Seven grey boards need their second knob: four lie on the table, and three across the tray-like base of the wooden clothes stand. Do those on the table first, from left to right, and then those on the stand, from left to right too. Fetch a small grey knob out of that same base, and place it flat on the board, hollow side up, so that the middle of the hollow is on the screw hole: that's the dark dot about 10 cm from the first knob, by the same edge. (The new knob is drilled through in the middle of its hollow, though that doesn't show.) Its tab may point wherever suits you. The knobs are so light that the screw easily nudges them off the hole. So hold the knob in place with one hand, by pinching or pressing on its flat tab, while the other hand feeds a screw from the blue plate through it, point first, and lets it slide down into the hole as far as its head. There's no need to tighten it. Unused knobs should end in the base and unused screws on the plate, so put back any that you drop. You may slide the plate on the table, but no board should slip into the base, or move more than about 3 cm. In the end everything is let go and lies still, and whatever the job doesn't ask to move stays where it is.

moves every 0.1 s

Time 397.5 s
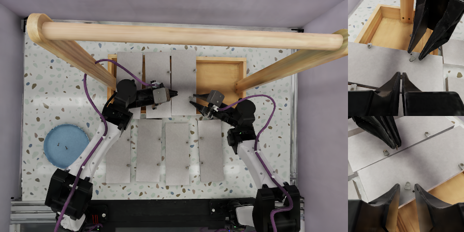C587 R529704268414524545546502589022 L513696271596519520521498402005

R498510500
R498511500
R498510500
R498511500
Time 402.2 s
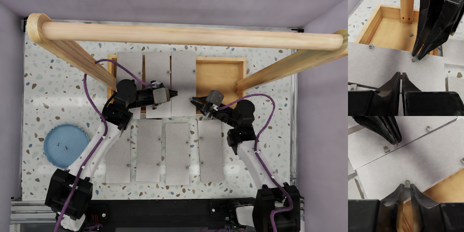C587 R529705267415527545548506588009 L513696271596519520521498402005

R500491505504500500500
R500491505504500500500
R500491505505500500500
R500491505505500500500
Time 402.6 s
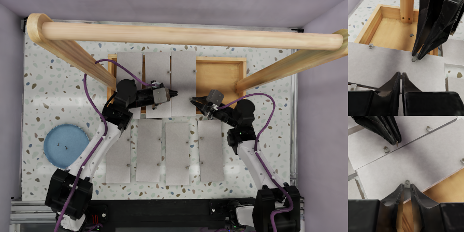C587 R529705267415527545548506588009 L513696271596519520521498402005

R500492504504500500500
R500493504504500500500
R500495503503500500500
R500497502
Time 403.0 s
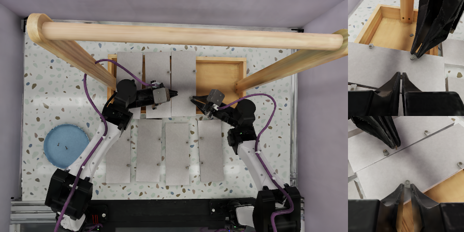C587 R529704268415526545548504588009 L513696271596519520521498402005

hold
hold
hold
hold
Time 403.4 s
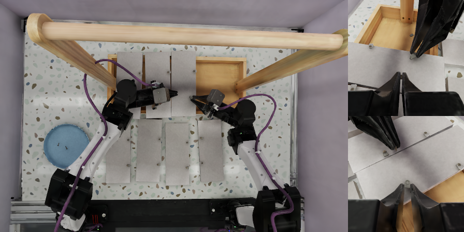C587 R529703268415525545548503588009 L513696271596519520521498402005

hold
R503501500 L502501500500501500496
R505500500 L504501499499502500496
R508501500 L509502498499504500496
R509501499 L514503497499506500496
R511502499 L519505496499507500496
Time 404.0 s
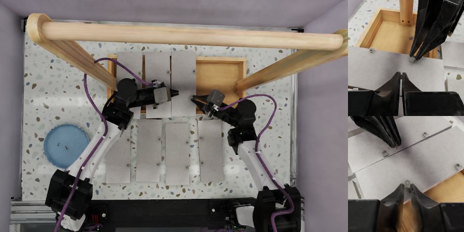C587 R530703268415525546548502588009 L515693272597518519519500402005

R512502498 L521512494498508501496
R509504497 L520522493496508502496
R505505496 L517525493495508502496
R503506495 L513523494495507502496
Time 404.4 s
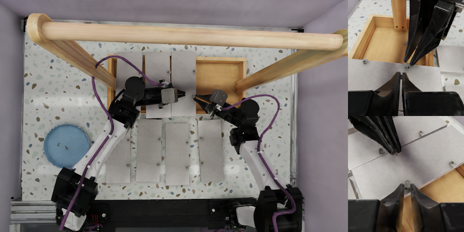C587 R532703269415525547548501588009 L521694271598518513513499401005

R503507495 L511520495496506502496
R503508495 L511517496496506502496
R503509496 L512517496497506502496
R503509496 L511518495496505501496
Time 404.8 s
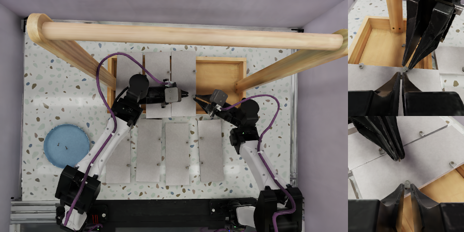C587 R532703269415525547548500588009 L523694270598518509509499400005

R503510496 L510520494496505502496
R503510496 L509520495496504502496
R503510496 L507518496496504502496
R503510496 L505517497497503501496
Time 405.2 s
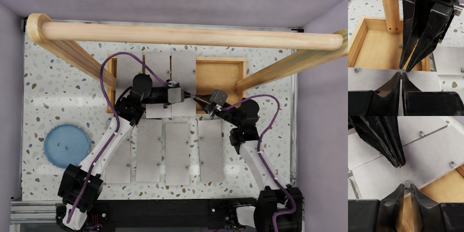C587 R532703269415525546548500588009 L525695269598519507507498400005

R503510496 L503517497497503501496
R503510496 L503517498497502501496
R502510496 L503517498497502501496
R501511496 L503517498497502501496
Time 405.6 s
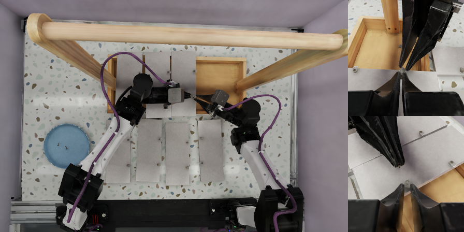C587 R533703269414524546547501588009 L525696269598519506506497400005

R500510496 L502516498497502501496
R500509497 L502509499
R500506497
R500504498 L501495500
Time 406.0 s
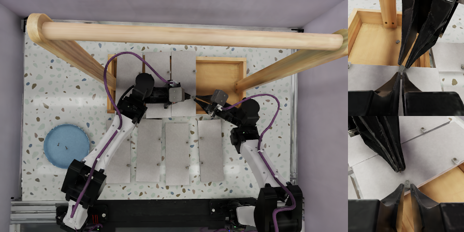C587 R532704268414525545547502588009 L526700269598520504505495400005

R500503498 L501495500
L500498499
hold
hold
